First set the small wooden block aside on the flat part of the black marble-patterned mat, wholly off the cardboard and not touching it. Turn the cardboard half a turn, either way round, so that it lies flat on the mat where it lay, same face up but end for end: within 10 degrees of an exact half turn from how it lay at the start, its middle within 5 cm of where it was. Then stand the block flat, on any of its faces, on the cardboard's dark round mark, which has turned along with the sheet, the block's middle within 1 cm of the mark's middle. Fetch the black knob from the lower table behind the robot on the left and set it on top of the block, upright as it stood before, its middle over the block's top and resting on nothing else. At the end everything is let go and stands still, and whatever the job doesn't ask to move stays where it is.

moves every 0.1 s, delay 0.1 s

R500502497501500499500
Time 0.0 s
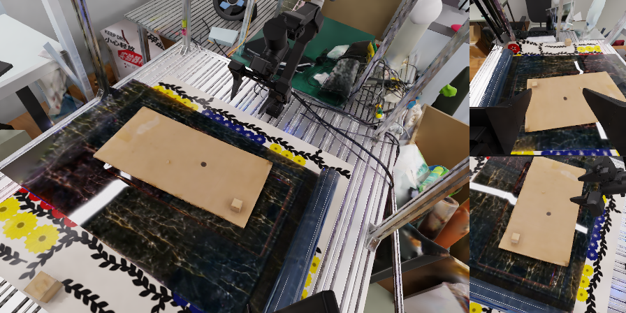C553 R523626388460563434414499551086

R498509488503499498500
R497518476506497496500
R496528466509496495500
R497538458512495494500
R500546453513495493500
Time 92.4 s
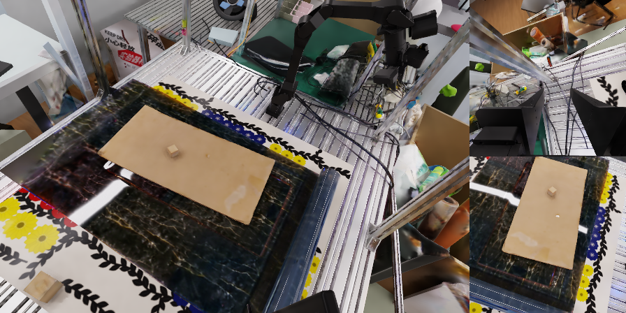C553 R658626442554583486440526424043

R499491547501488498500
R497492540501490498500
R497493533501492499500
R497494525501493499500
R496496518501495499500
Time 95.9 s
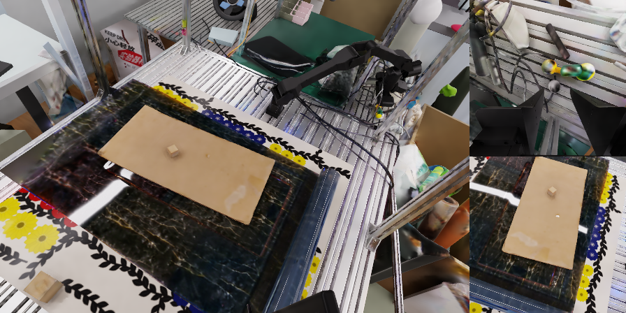C553 R703695501520596519489522403043

R498513505
R499511505
R499510504
R499509504
R499507502
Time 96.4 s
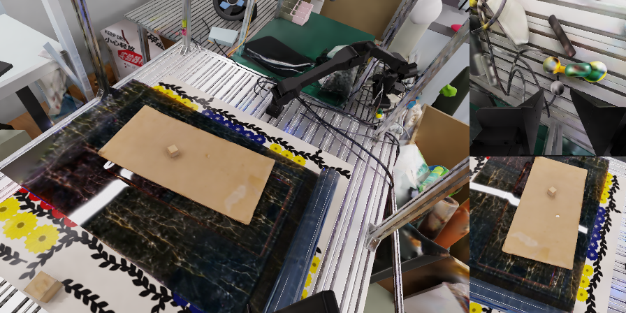C553 R702700503520596520490522403043

R500507501
R500507501
R500507501
R500507500
R500506499
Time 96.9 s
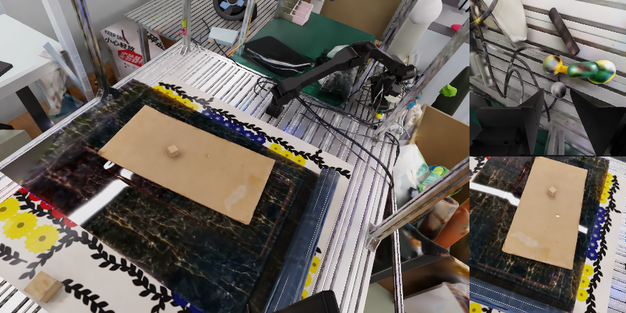C553 R702703504520596520490522403043

R499506500
R499505501
R500505500
R500506500
R500505500
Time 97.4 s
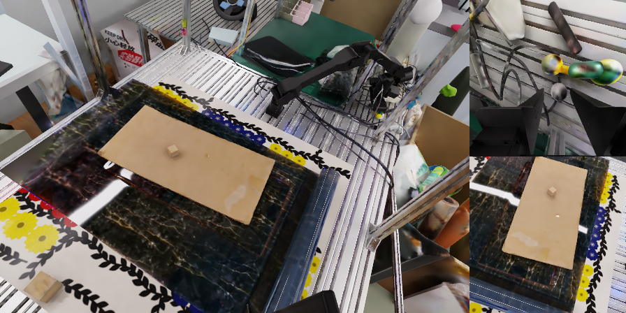C553 R702706504520596520490522403043

R500505500
R499505500
R499506500
R500506501
R500503501
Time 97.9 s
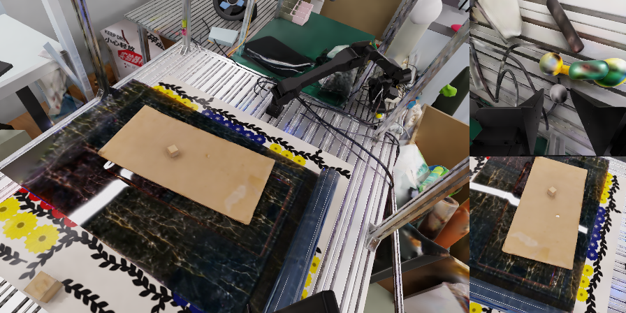C553 R702708504519596520490522403043

R500501500500500501474
R500500500500500500474
R500500500500500500488
R500501500500500500493
R500500500500500500493
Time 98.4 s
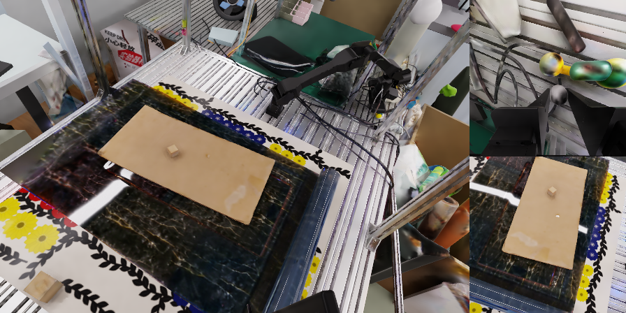C553 R702709504519596520490522403025

R499500499500500500493
R500500500
hold
hold
hold
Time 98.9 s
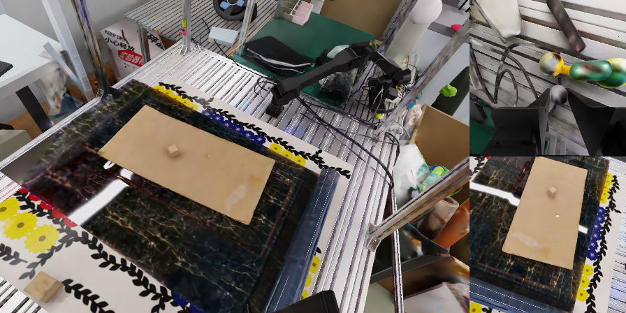C553 R702709504519596520490522403025

R498486497
R497471495
R497463489
R495464484
R496480489
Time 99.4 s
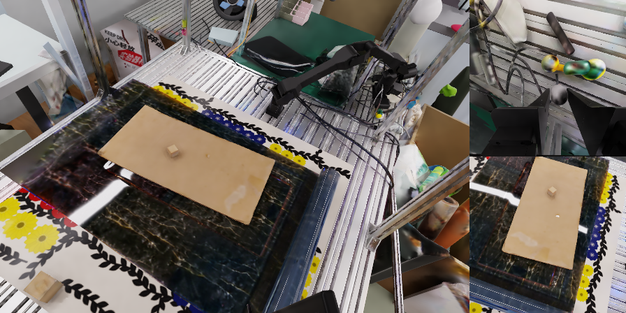C553 R701697500519596520489522403025

R498493497
hold
hold
hold
hold
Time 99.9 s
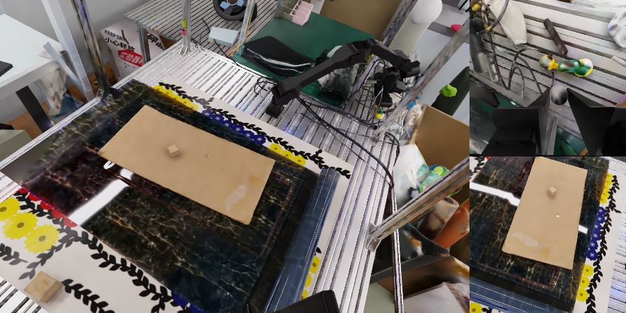C553 R700695499519596520489522403025

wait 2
R500495498
R499483493500502498490
R497465485500505496490
R492451478499507495490
R486440472499509494504
R478433469499510492500
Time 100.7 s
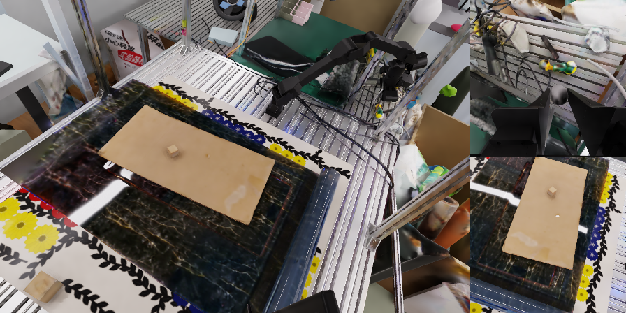C553 R698676492527595517483522404024

R472428466500511491500
R464428464500511491500
R457431464499512491490
R452438466499512491490
R450446469500512491504
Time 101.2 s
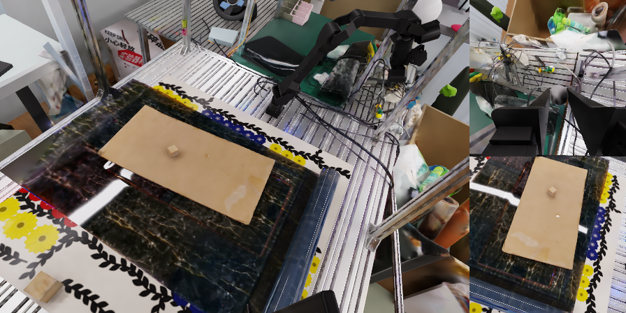C553 R680640474545589509468525408024

R450455473500511492500
R454463478499510492500
R460472483499508493500
R469482487500506496490
R481490492500503498490
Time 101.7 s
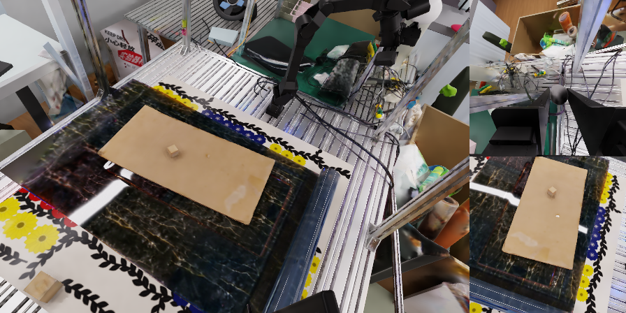C553 R659622464557582500458529414024

R492497497500501499504
hold
hold
hold
R500500500500500500490
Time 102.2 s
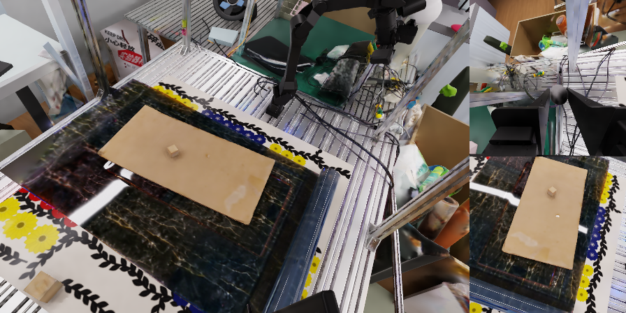C553 R657621463558582500457530415024

R500500498
R502501493500503501504
R503503484500506501500
R504505476500508501500
R504507468500510501490
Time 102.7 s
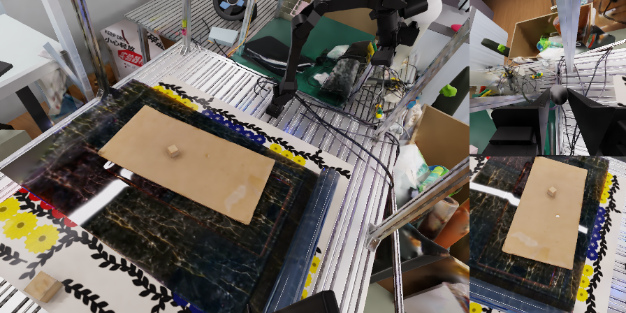C553 R658622459557582497453530417024

R503509461501513502490
R501511453501515502504
R498512445502517503500
R494513439502519503500
R488514434502521503500
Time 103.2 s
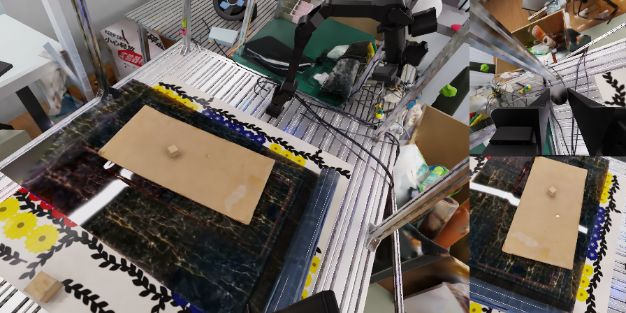C553 R657628433550585483430529434024

R481515429502522502490
R473517426502524502490
R465519424503525502504
R456520424503526502500
R445521425504527502500
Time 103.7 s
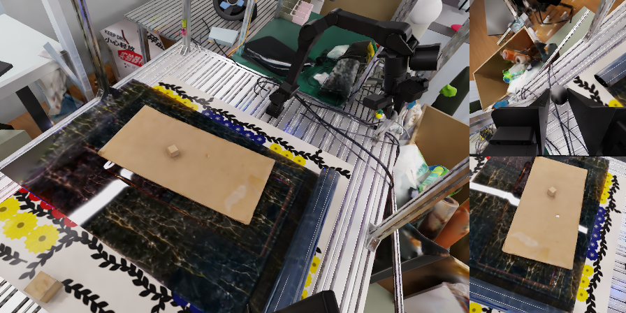C553 R642636396537587468409527470024

R435522428504528502490
R425522433504528501490
R417523440504528501504
R409524448504529500500
R403525457504529500500
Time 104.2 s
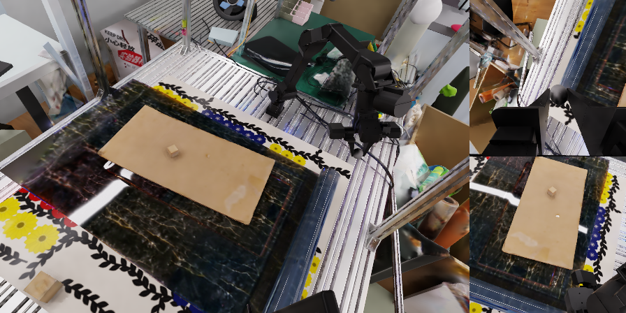C553 R603648364517590461405526519024

R398525467504529500490
R395525479505529499490
R395525491505528499504
R395524500504528498500
R398524510503527498500
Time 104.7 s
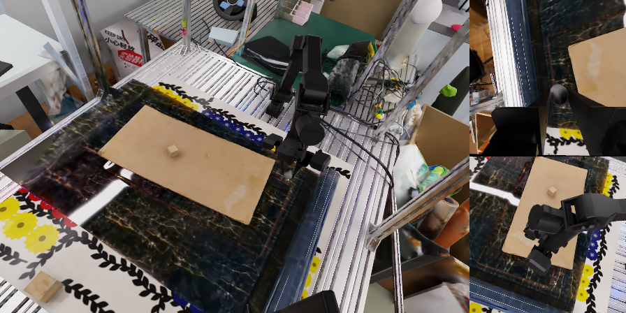C553 R550660355499593464427524564024

R403523519503525498500
R409523528503524498490
R416522534503523498490
R423520538502522498490
R432520541502520497504
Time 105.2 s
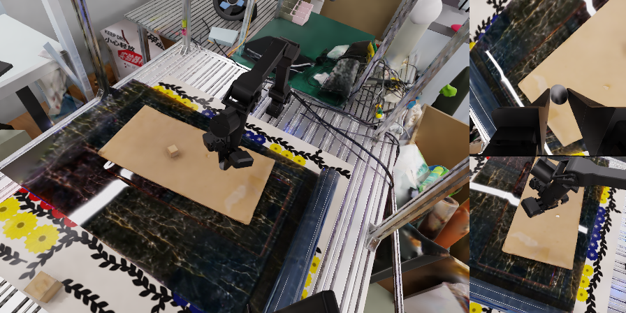C553 R505671370488595471461522590024

R441517541501518498500
R450516540501516498500
R458514537501514498500
R466512533501512498490
R474509527501510499490
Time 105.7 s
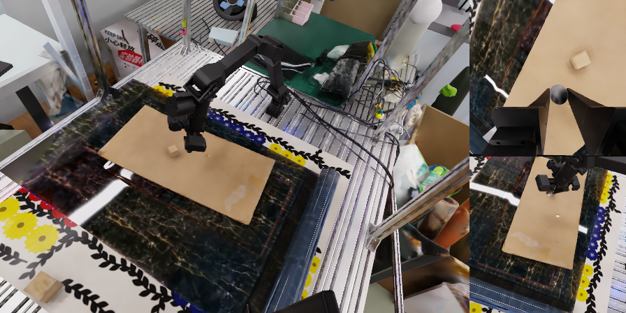C553 R483678388485596476486521597024

R483507519500507499504
R490504512500504499500
R496502504
hold
R501500500500500500490
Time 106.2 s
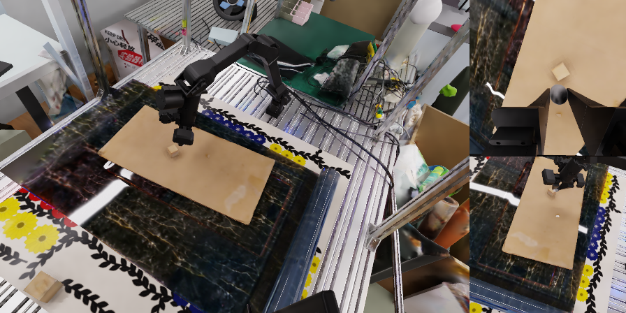C553 R476681395484596478495521598024

hold
R500501500500500500504
hold
hold
R500500500500500500490
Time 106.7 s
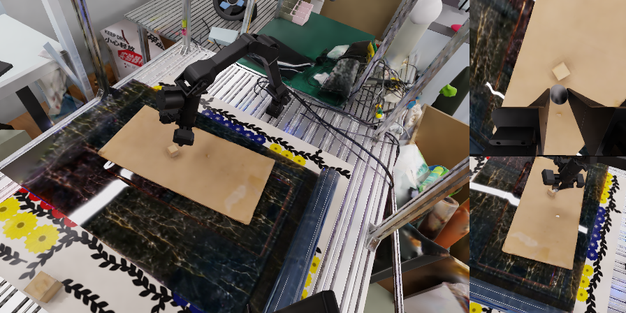C553 R476681395484596478494521598024

hold
R499501500500500500504
R497502500
R495502500
R495501500
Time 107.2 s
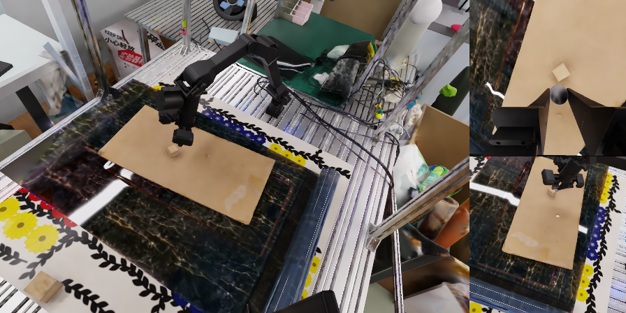C553 R475681395484596478495521598024

R496502500500500500490
R496501499
R496502500500500500504
R496502500
R496502501
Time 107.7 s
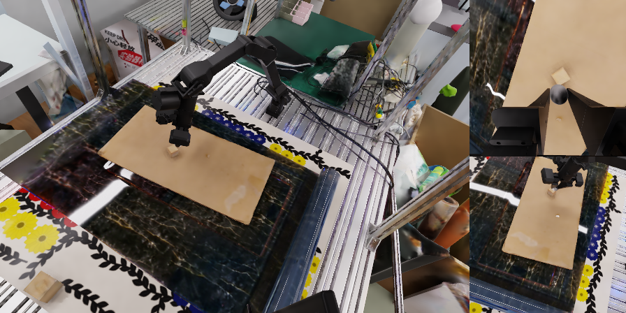C553 R473682395484596478495522598024

R496502500
R496502499500499500490
R496502500
R495502500500500500504
R496501500
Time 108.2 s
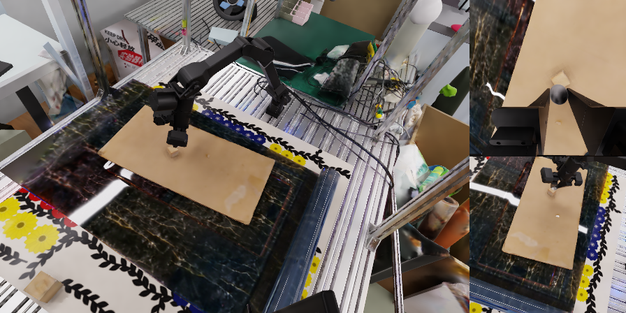C553 R471683394484596478495522598024

R496502500
R496502500500500500490
R495502500
R496502500500500500504
R496501500
